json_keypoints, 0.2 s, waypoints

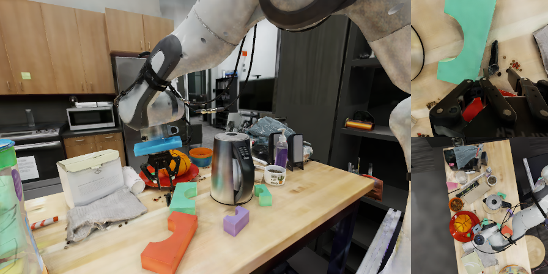R 596 212 51, -14 -5 -99, 44 89 -11, 38. Camera 58 457 370, 76 -61 -25, -63 -78 -2
{"arm": {"points": [613.1, 217.8, 170.1, 583.2, 185.7, 54.7, 608.8, 237.3, 48.3]}}

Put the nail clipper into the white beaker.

{"arm": {"points": [605.3, 212.6, 146.5, 577.4, 185.3, 29.5, 603.3, 236.6, 25.5]}}
